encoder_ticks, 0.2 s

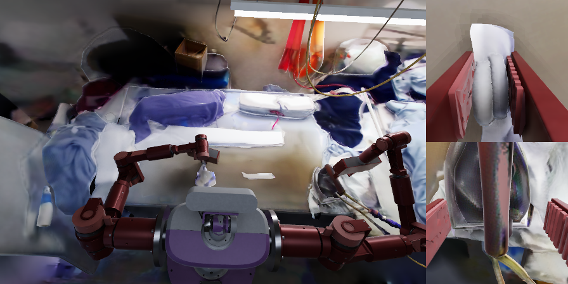R joints 154 -10 -123 -102 93 122 8, 332 -594 160, -1 0 -100, 22 -98 0, 62. L joints 27 85 -13 -93 -58 98 -66, 438 67 13, 9 -4 -99, -27 -96 1, 18. Camera -99 28 1179, 49 0 -87, 4 -100 3
3805,1933,646,885,3103,3441,2144,62,2354,3014,1901,989,1388,3160,1301,18

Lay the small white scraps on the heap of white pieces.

3805,1933,646,885,3103,3441,2144,62,2353,3014,1899,987,1387,3162,1300,0
